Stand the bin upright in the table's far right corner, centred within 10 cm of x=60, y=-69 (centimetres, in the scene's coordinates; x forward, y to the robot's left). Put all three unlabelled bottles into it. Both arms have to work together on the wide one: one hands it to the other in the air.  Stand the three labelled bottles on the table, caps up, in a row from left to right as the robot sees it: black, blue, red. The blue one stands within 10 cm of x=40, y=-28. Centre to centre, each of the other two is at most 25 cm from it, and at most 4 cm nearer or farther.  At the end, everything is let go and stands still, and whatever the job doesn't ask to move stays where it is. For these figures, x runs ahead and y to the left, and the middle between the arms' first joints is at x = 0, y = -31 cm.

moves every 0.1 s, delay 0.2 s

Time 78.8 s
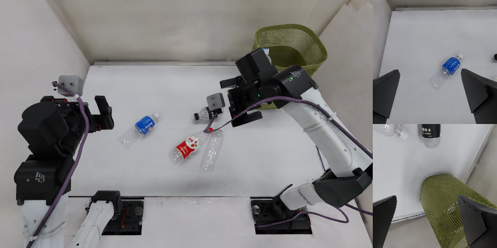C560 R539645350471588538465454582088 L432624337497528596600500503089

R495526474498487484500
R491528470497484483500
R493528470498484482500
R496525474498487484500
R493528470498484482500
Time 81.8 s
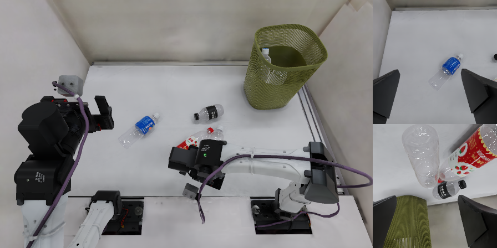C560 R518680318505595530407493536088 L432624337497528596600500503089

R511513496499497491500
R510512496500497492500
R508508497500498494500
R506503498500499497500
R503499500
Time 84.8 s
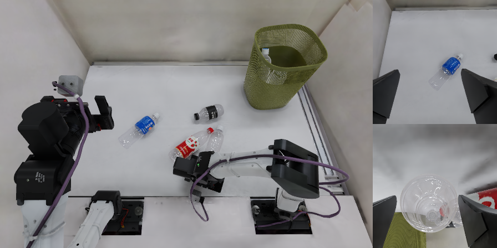C560 R523708321512595530405502532088 L432624337497528596600500503089

R498503504500501502460
R498502504500501501460
R498502503500501501460
R498501501500501500460
R498501500499500500460
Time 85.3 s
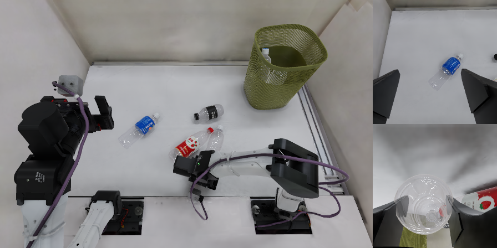C560 R523708322512595530406501533054 L432624337497528596600500503089

R498501499499500501460
R498500498
R498500498
R498500499
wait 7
R502492499 L505503503499503501500
R505483499 L509507506498505501500
R509473501500501502490 L518513512497510502500
R512462502500501503490 L525520517495515503500
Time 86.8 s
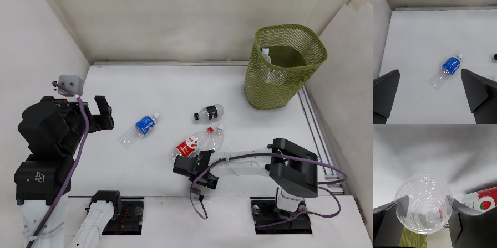C560 R523709322512594531406501533054 L433624337498528596600500502089

R513450507502503506490 L532525522494519504493
R513444510503504509490 L535527523494521504493
R511449510503503509490 L533521520496520504495
R511450512503504511490 L533519518497519504492
R511451513502505512490 L533517517498519503492
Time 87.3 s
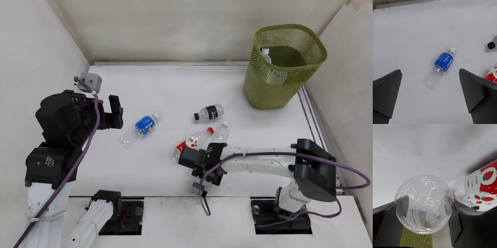C560 R525696324503596528408492538054 L442633343513537592599503484083

R510450514502505514490 L534518517497520503494
R508447515502506516490 L535520517497521503492
R507446515503506518490 L538521518497522503492
R506453513502505516490 L536520516498521503494
R506453513502505517490 L537522516497521503500
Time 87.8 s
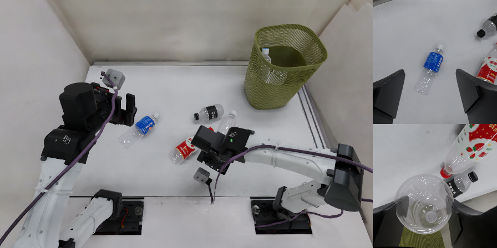C560 R528682329490595530413477544054 L451640350528544586594505467072

R505452514502506518490 L538523516497522503500
R504456512502505516490 L535520514498520502500
R503454513503505518490 L537522514498521502500
R503453512503505519490 L538520514499522502500
R503457511503505518490 L537518513499521501500
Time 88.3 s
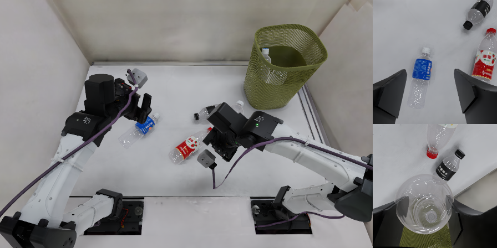C560 R530667336473591532424460551054 L462649357543551575585506447069

R503453513504506519490 L538521514498522502500
R502452512504505520490 L539518514499522501500
R501454512503505519490 L538511514501521500500
R501452513503506520490 L540510515502521499500
R500451512504506521490 L540510515502521499500
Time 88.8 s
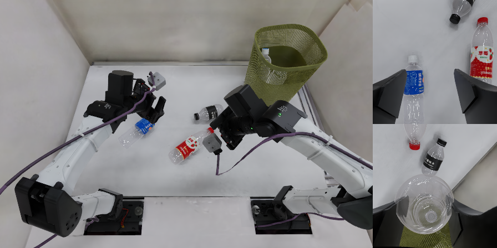C560 R532655341459584535438446556054 L473662362555559560572504430069

R501452512503506521490 L541511515502522499500
R502451512503507522490 L541515515501522499500
R501449513504507523490 L540518514501521499500
R500448513504507523490 L540518513501520498500
R500444515505508524490 L540520512501519498500
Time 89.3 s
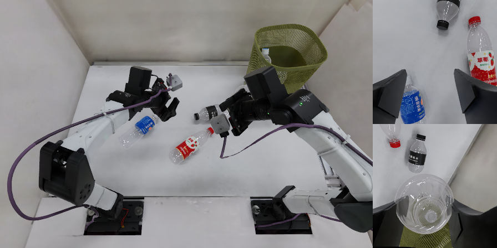C560 R534641348445574540456434561054 L486673369564563543554503416069

R500438517505508526490 L539521511501518497500
R498445515505507524490 L532515508501515497500
R499446517504507524490 L527512506501513497500
R499449518503508524490 L524508505502510497500
R500452518503507522490 L522503504502509496500
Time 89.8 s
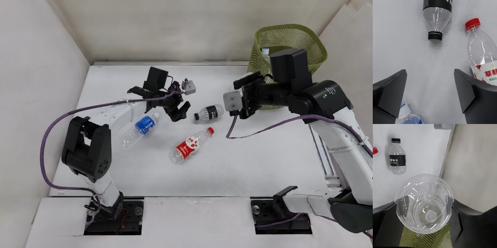C560 R536626353434559547478425562054 L496685373569566531540501409069

R503448520504509523490 L517500501502507496500
R503446520504509523490 L513495499501506496500
R503449519504508521490 L510491499501505496500
R506448521505510522490 L510491499501505496500
R509448521504511522490 L509492498501505496500
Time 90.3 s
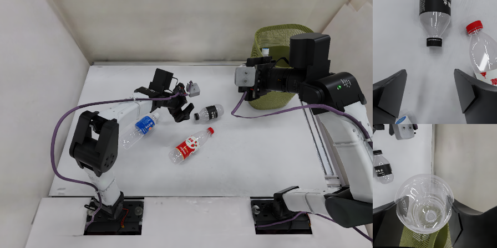C560 R539615360429545554499423564054 L499688375570566529537502407069

R509452519504510520490 L509492498501505496500
R513450522504512520490 L508494498500504497500
R517451523504513521490 L506495498500503498500
R516456521503512519490 L504498498
R521458523503513519490 L501502498
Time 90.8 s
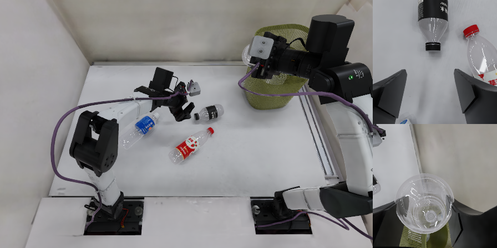C560 R544602369430531565525425562054 L502685375573563528534502406069

R524459523502514519490 L499504498
R523463521502513517490 L498504499
R527464522502514517490 L498503499
R528467523501514517490 L498502499
R527469521501514516490 L498502499
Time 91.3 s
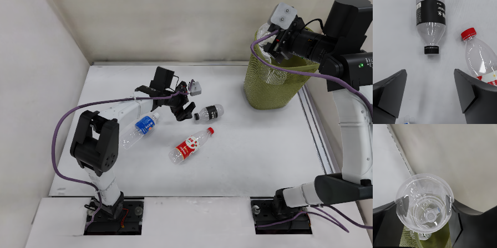C560 R554594378438522575547433558054 L502685375574562527533502406069

R531470522501515516490 L498502499
R532473522501515516490 L498502499
R531473520501515515490 L498502499
R535475523501517515490 L498502499
R536476523501517515490 L498502499
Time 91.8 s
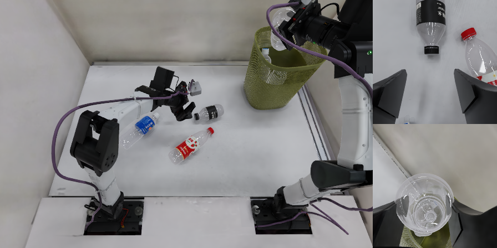C560 R566589388448517584565444552054 L502685375574562527533502406069

R534479521500517514490 L498502499
R534482518500516513490 L498501500
R528486514499514512490
R524488510499513511490
R521489508500512510490
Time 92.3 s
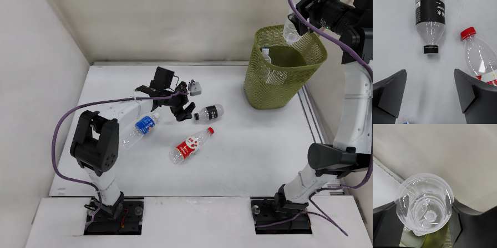C560 R577586397459513590579455542054 L502686374573563526533501406069

R516489506501510508490
R514490504501509507490
R513488504502508506490
R514488504502508506490
R514489504502508506490
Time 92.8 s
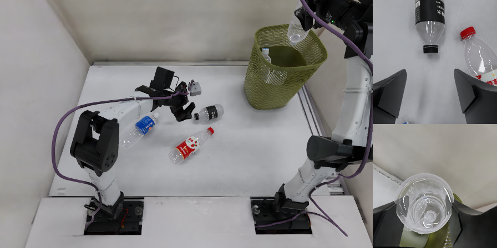C560 R583586400465513593585462537054 L502686374573563526533501406069

R513489504502508506490
R512490503502508505490
R509489501502507504490
R507488499503506503490
R506488498503505503490
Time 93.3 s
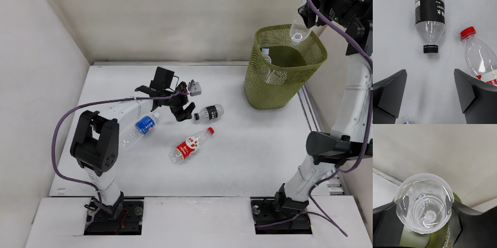C560 R586586402469513594587465534054 L502686374573563526533501406069

R505488498503505503490
R505488498503504503490
R504488498503504502490
R503489498503504502490
R503493500502503501490
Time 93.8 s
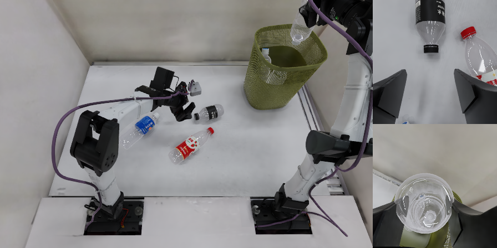C560 R586585402470513595588466532054 L502686374573563526533501406069

R502497501
R500497501
R499498500
hold
hold
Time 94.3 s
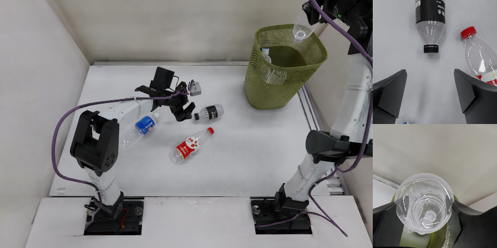C560 R588583401473510596590467529054 L502686374573563526533501406069

hold
R499508504498499500490
R499515508496499500490
R500529514492498501490
R500541520488498501490
R501542521488498501490
R500548522486497501490
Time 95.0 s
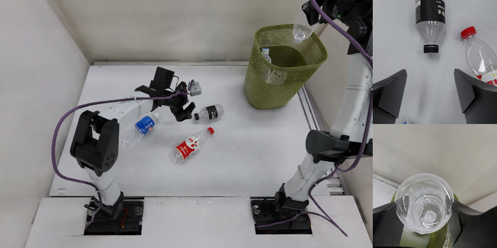C560 R588585402473512596590468529054 L502686374573563526533501406069

R500549518486497501490
R499548515486497501490
R497551515485496502490
R497555517484495502490
R497559517483495502490
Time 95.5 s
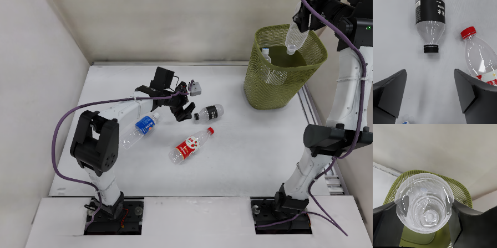C560 R589599411473524593591474533054 L502686374573563526533501406069

R496559515483494502490
R496553511485494501490
R495546508487494501490
R495544507489493500490
R494544506489493500490
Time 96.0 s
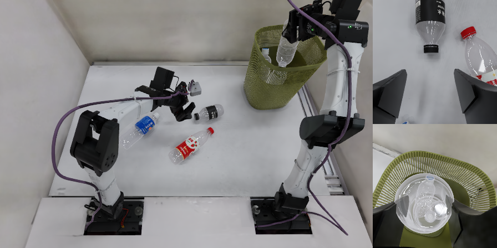C560 R590621419471541586591484539054 L502686374573563526533501406069

R495545506489493501490
R494553505486492501490
R495560504484492501490
R494562501484492501490
R494555498486492500490
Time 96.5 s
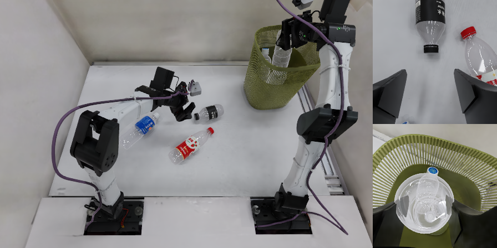C560 R590638423467552579590491543054 L502686374573563526533501406069

R494546495488491500490
R494544495489491500490
R494539495490492501490
R493536494491493501490
R493530493492493501490
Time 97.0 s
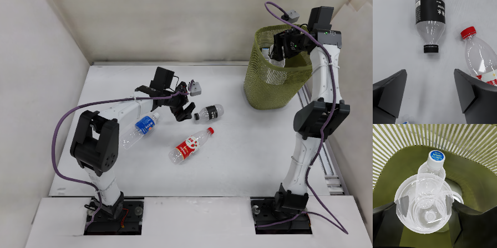C560 R590653425465562571588495547054 L502686374573563526533501406069

R494530493492493501490
R494526495494494501490
R494525494494494502490
R493522494494494502490
R494518495496494502490
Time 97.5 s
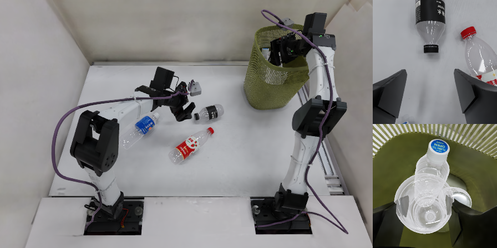C560 R590662424464566566587498549054 L502686374573563526533501406069

R493517496496494502490
R494517496496494502490
R493517496497494502490
R493516496497495502509
R493513496497495502500
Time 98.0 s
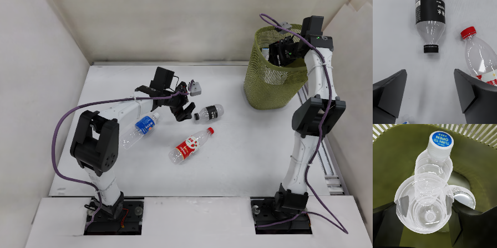C560 R590665424463568564586500550054 L502686374573563526533501406069

R494506497499495502514
R494503498500495501500
R494503498500495501516
R494503498500495501507
R495503498500496502505
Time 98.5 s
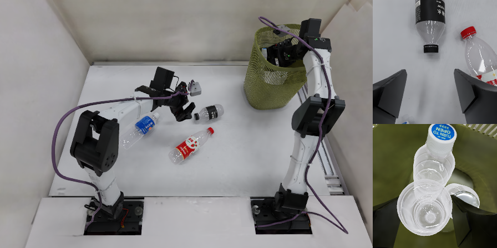C560 R590668424463569562586501551068 L502686374573563526533501406069

R496503498499497502500
R497504498
R498504498
R500504498
R500503498
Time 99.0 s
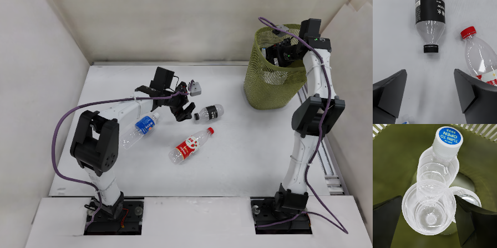C560 R589668424459568561584502554072 L502686374573563526533501406069

R500502498
R500501498
R500500498
hold
hold
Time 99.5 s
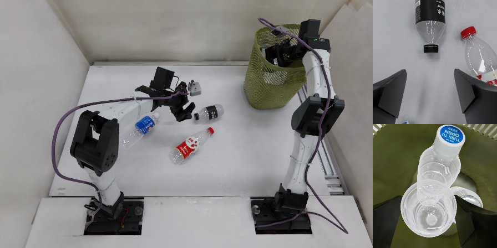C560 R588669423459569560584503555072 L502686374573563526533501406069

R501497500
R501497501
R501497501
R500497501
R500497501
R500497501
R501490498502501499500 L504507502
R502483495504502500500 L507515503
R502468495506504500500 L511525505
R503453495509505501500 L514534507
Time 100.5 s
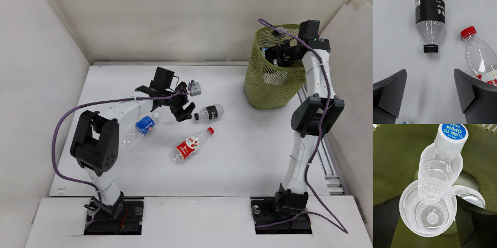C560 R588670423459569559584503554072 L502686374573563526533501406069

R503443498512506501500 L515533507
R503434497514507501500 L514530507
R504428497516507501500 L514524509
R505425497516508501500 L514522509
R506438498514507501500 L512518508
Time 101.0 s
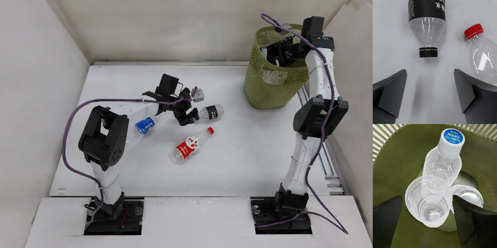C560 R588660421460565564586502552072 L505697375573564525532501405069

R506441492513506501500 L511519506
R505444483511506500500 L512519506
R505441477511506500500 L513522507
R504443469510504499500 L512523506
R504449464509503499500 L511521505
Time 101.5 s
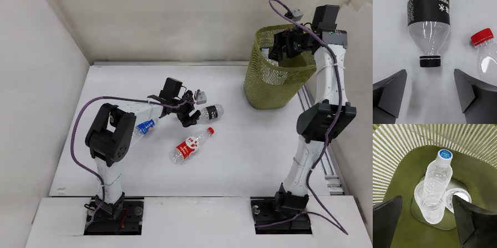C560 R588643419462557573588498548072 L509703377573563526532502405069

R504458460507502499500 L510517505
R503466458506501499500 L508510505
R501469457507500498500 L506507504
R499471456507498498500 L505505503
R498473455507497497500 L504504503500499499460
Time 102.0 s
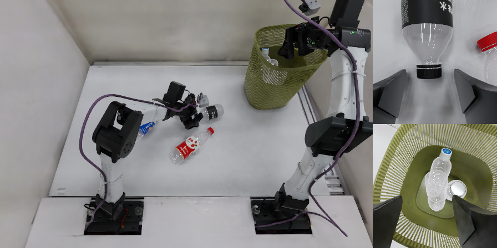C560 R589629404464553577589495545072 L511708377573563525532502405069

R499474455508496496500 L504505502500499499460
R498479453507496496500 L504505502499499500460
R497484452506496496500 L503505501499499500469
R496487451505496496500 L502504500499499500471
R496490450505496496500 L501503500499499501471
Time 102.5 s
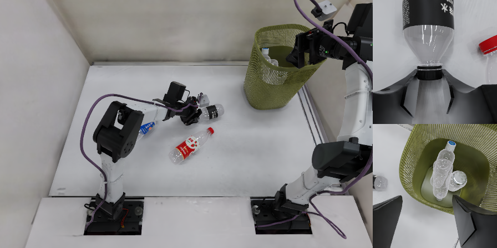C560 R589621389464549580588490546072 L511708378573562526532502405031

R497496464503496497500 L500503499499499501471
R496499464502496497500 L499503499
R495501463502496497500 L499503499
R495505456501496497500 L498503499
R496503463501497497500 L498503499
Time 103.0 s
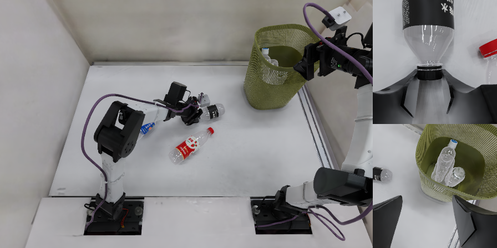C560 R588615373464544582586482547072 L512709378574562527533502406030

R495499464502497497500 L498503499
R494503469502497498500 L498502499
R496509471499497499500 L498502499
R496510473499498499500 L498502499
R496507480500497499500 L498503499
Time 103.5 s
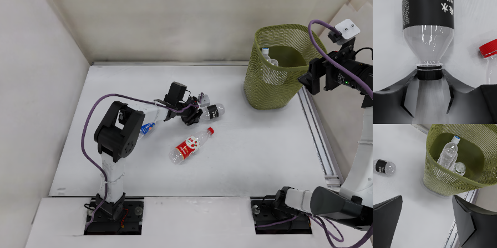C560 R588613360464542584585477548072 L512709378574562527533502406030

R496508483 L499502499
R497509486 L499502499
R498509488498498500500 L499502499
R497510488 L499502499
R497509487499498500500 L499502499
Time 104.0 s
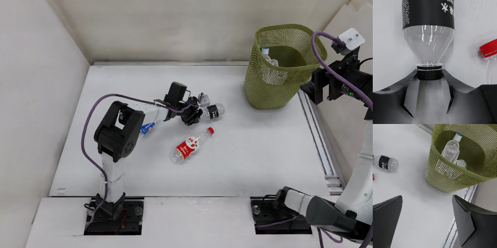C560 R587612354464541584584475548072 L512709378573562527533502406030

R497509487 L499502499
R497509488 L499502499
R497508492 L499502499
R497509496 L499501499
R499510498 L499501499
